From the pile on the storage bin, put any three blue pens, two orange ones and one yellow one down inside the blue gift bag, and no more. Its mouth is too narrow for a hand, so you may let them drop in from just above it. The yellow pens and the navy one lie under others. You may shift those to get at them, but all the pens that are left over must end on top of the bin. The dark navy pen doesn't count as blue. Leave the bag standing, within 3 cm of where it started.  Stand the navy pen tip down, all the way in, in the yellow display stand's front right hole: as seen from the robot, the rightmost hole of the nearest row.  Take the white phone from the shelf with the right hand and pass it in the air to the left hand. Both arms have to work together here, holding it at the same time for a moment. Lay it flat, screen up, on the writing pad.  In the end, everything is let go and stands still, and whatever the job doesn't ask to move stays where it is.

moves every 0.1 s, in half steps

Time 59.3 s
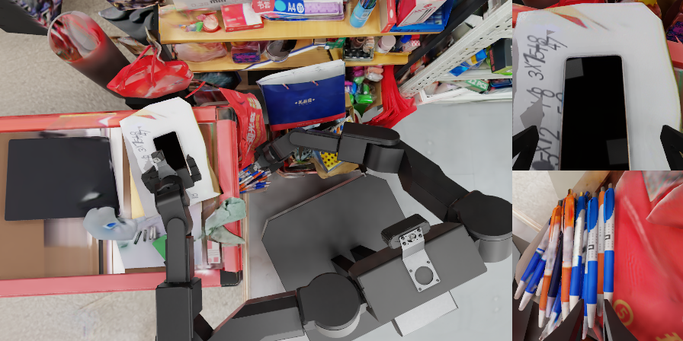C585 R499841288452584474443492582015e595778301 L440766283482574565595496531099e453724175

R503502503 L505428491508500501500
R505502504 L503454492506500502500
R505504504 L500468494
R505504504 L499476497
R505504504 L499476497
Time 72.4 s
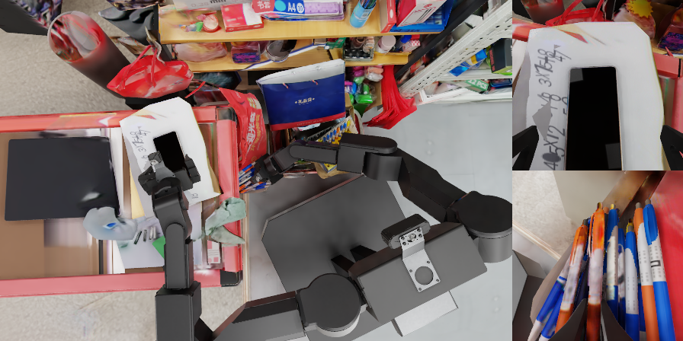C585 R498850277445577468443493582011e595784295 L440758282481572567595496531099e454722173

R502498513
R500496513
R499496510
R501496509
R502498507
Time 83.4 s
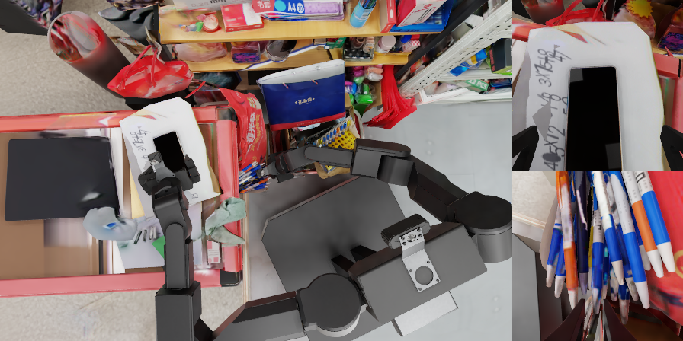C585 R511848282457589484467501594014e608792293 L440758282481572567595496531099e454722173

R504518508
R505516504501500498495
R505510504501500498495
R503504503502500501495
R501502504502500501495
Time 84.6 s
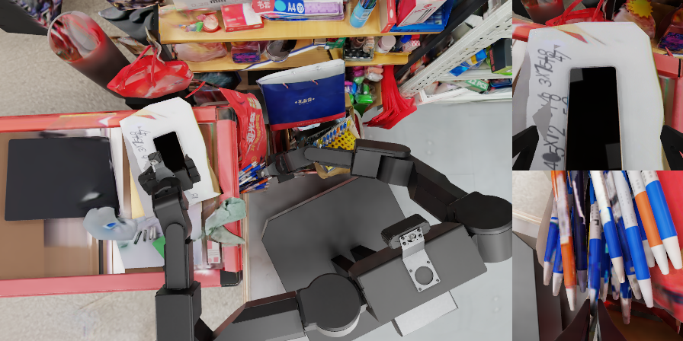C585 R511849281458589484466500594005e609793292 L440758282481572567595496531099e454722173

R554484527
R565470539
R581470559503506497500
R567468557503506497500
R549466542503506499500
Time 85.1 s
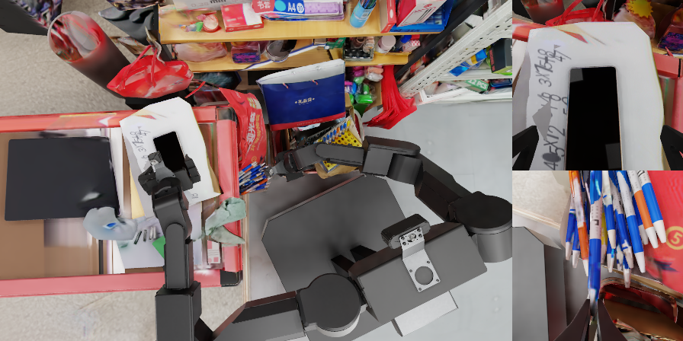C585 R517839282457589482465501594005e616793294 L440758282481572567595496531099e454722173

R537482536504506499500
R536498537504506499500
R542516544504506495500
R542518544504506495500
R540516543504506495500
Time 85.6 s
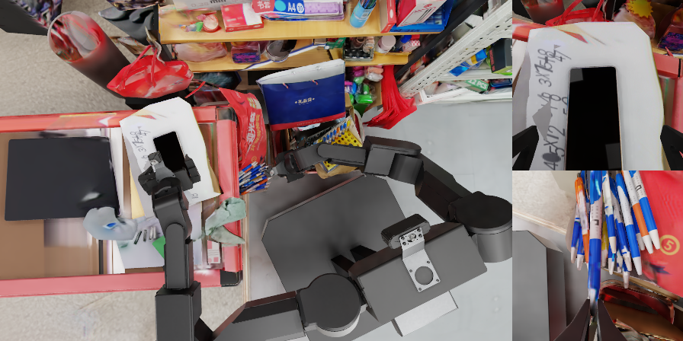C585 R518836282455588483464500593005e617793294 L440758282481572567595496531099e454722173

R540516543504506495500
R531512534502506494500
R512502515
R499496502
R499496502
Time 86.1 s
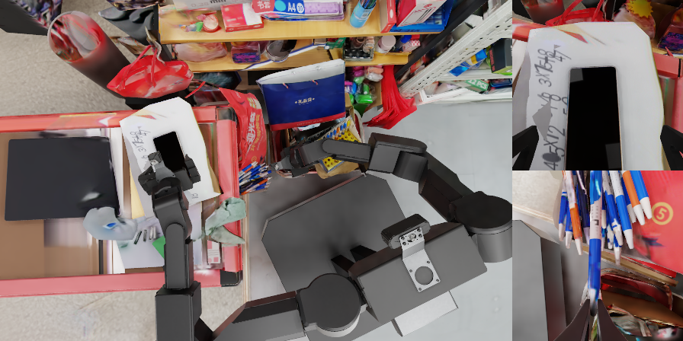C585 R522839286457589485467501594005e621792296 L440758282481572567595496531099e454722173

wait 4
R502478518
R502456532
R511424569507502504500
R522408592511504506500
R548418609515506505500
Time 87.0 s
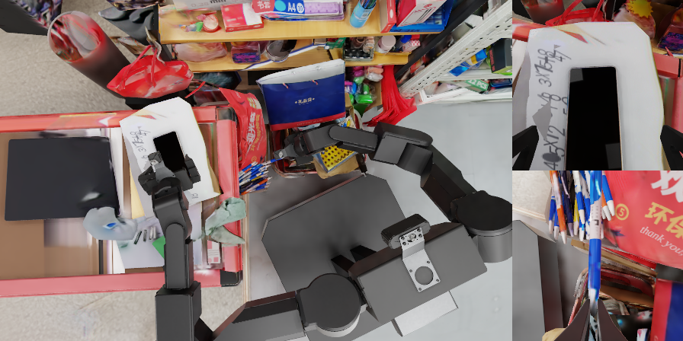C585 R525825297456589486468499595005e625788302 L440758282481572567595496531099e454722173

R563436612518508504500
R580454613520510504500
R585460611521510505500
R587462612523510506500
R584460613523510506500
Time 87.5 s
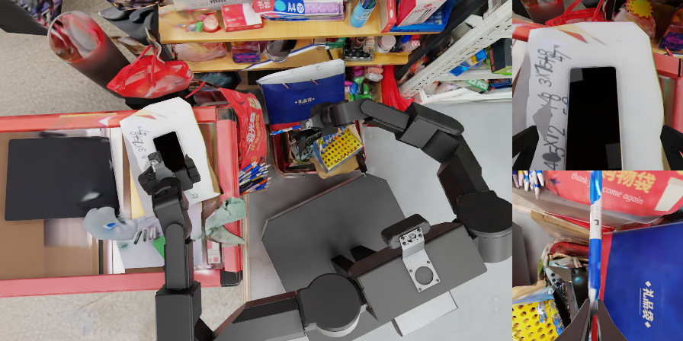C585 R545815323451587502475483595005e644779310 L440758282481572567595496531099e454722173

R586460615522510503500
R587460616522512503500
R577472617520512503500
R567488615516510501500
R544512614511508499500
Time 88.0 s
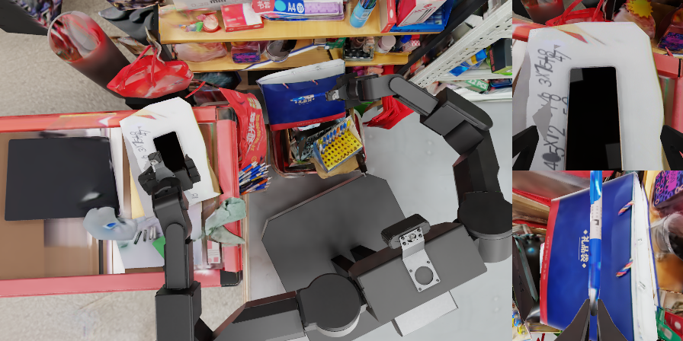C585 R561808347446582518481467593005e658769313 L440758282481572567595496531099e454722173

R532528612506508496500
R521534594500508494500
R509532575499506496500
R494524536499502497525
R487514508499500497525
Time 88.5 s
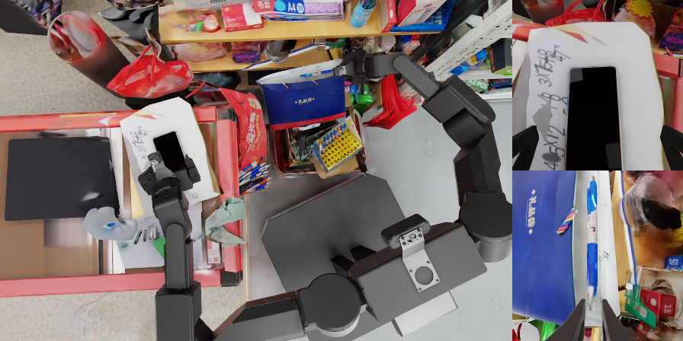C585 R568812366449583523485466593020e657764316 L440758282481572567595496531099e454722173

R475508492498498499516
R474504489
R474504489
R474504489
R472504489
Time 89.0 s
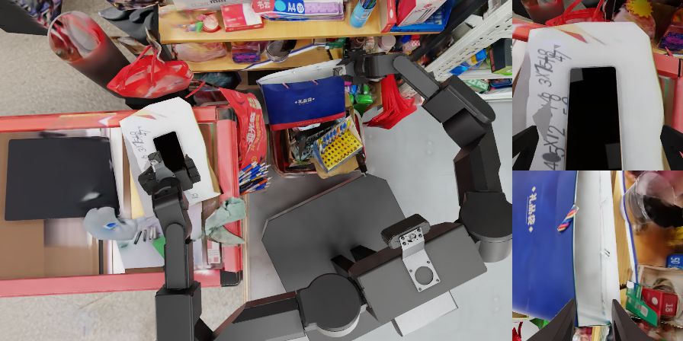C585 R568813366450584523485466593029e657764316 L440758282481572567595496531099e454722173

R472502490
R474500489
R484498492
R494500498
hold
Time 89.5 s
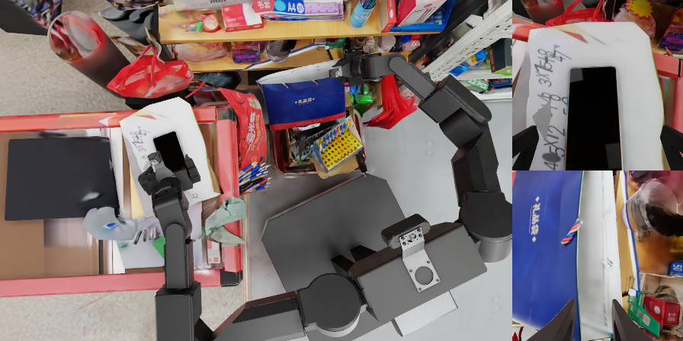C585 R565813365449583521484467593029e655765316 L440758282481572567595496531099e454722173

hold
R496490473500498500495
R494480449500498500495
R473474400496492505492
R472486377494492504492
R452506368490484505492
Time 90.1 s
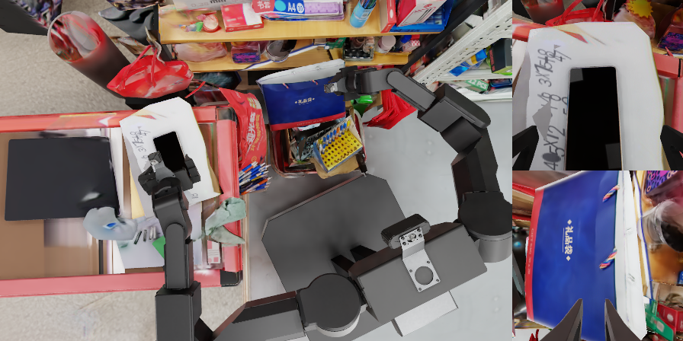C585 R560810349450584519482468593016e655769314 L440758282481572567595496531099e454722173

R432516371485480508500
R410524373480478508500
R404534364478476508500
R413538369479478506500
R418536375479480506500
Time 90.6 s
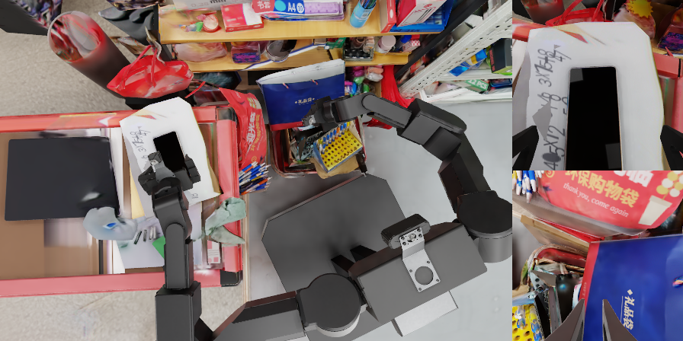C585 R539814322443582500468478592014e642779310 L440758282481572567595496531099e454722173

R417538377479480506500e427550465
R417540377478480503500e422548461
R426550382480484502500
R436558390485486501500
R458572399487492500500
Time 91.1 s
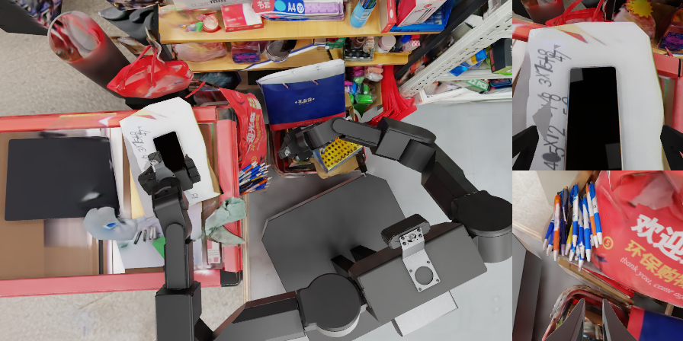C585 R519822295440578481455487588014e624788302 L440758282481572567595496531099e454722173

R473582406491496497500
R487588413491498495500
R491588419493498496500
R496576442
R500568462
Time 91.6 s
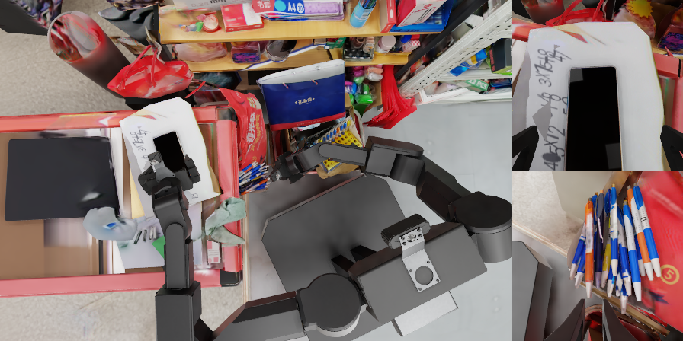C585 R514839279441578477453490588014e619795293 L440758282481572567595496531099e454722173

R501560484
R503560491
R506544489
R508526488
R506512487
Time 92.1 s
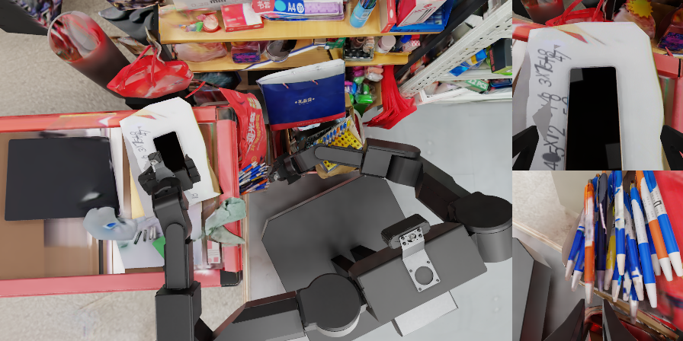C585 R513846279442578477453491588014e617795292 L440758282481572567595496531099e454722173

R504510487
R506510487
R504510487
R504508489
R502504494
hold
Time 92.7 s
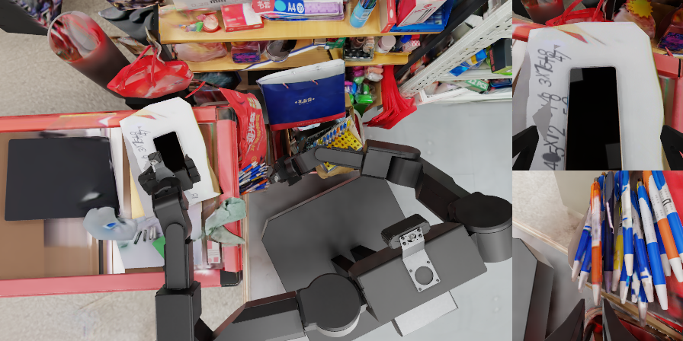C585 R514847277442578476453492588014e617796291 L440758282481572567595496531099e454722173

hold
R497510501501498498500
R492518504504496495500
R494520506504496495500
R492512510
R496508518
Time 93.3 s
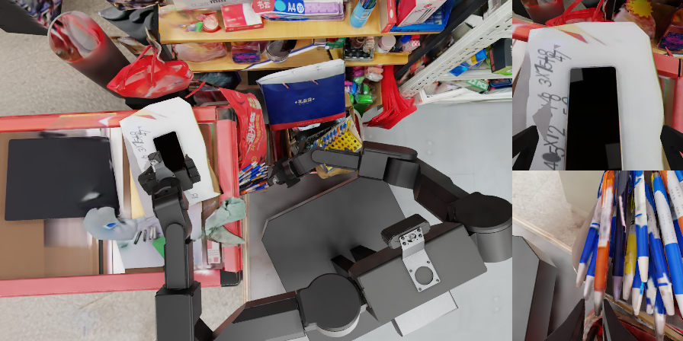C585 R513852276444579475452494587014e615796290 L440758282481572567595496531099e454722173

R496508518
R495500515504500499495
R493494515504500499495
R494490513504500501495
R494490513504500501495
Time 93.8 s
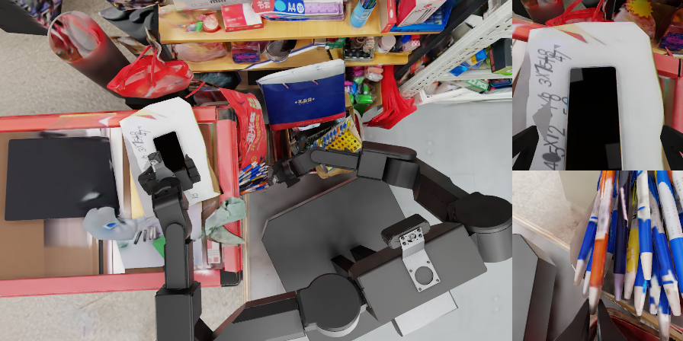C585 R513853276445579475452494587005e614796291 L440758282481572567595496531099e454722173

R496490513504498501495
R496490513
R496492513
R497496508
R501486503500500500506
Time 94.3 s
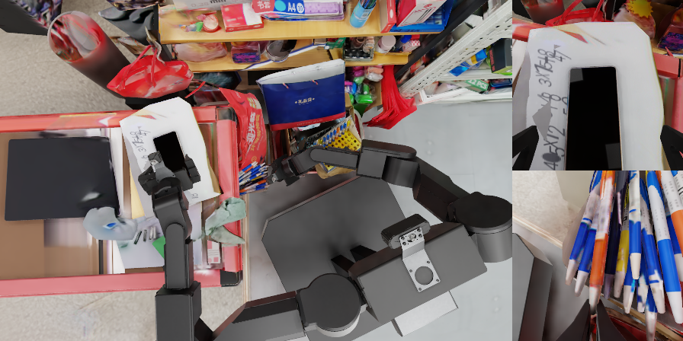C585 R513852278445580476451492587004e614795291 L440758282481572567595496531099e454722173

R503474503
R507458504
R509446510
R520452517
R527464526
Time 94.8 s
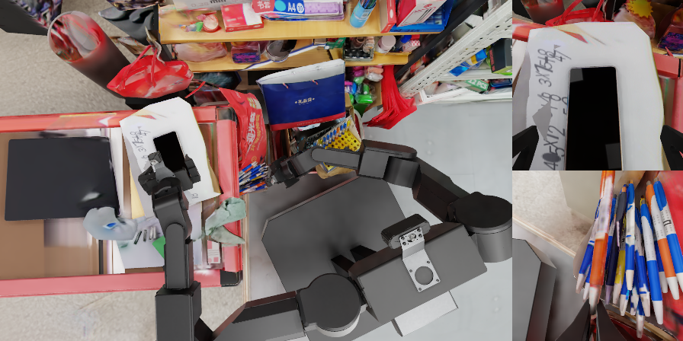C585 R511842275444579475450492586004e614795291 L440758282481572567595496531099e454722173

R530486531
R532504536503506497500
R536514537502506494500
R537514536501504496500
R535516535501506496500
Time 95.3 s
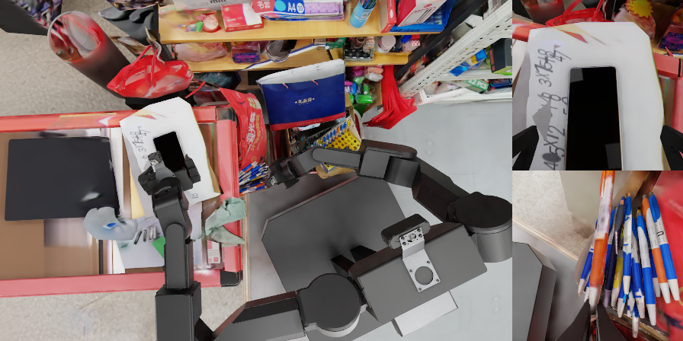C585 R511840275444579474449491586004e614795292 L440758282481572567595496531099e454722173

R536516537502506494500
R532516532501504496500
R519510519
R506502508
R501500503
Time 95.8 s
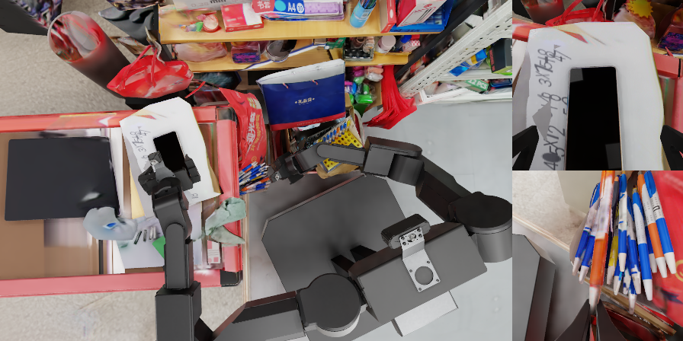C585 R515842279444580476451492587004e618794294 L440758282481572567595496531099e454722173

hold
R508482520
R516464535
R526436566502502501500
R536422582504504499500
R548420596508506501500
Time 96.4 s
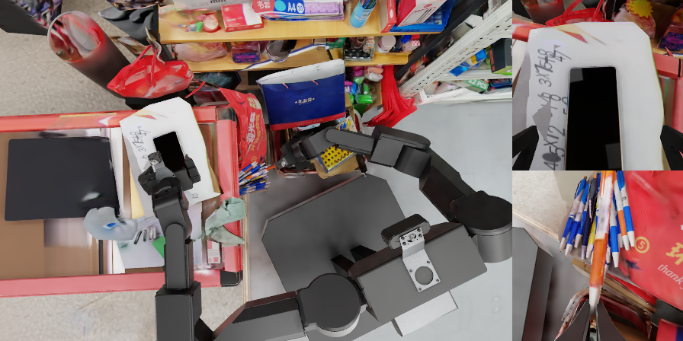C585 R521829291445581477452492587004e624789300 L440758282481572567595496531099e454722173

R555426599508506501500
R567442601511510499500
R573452603513514498500
R579462598516514497500
R581466599518514496500
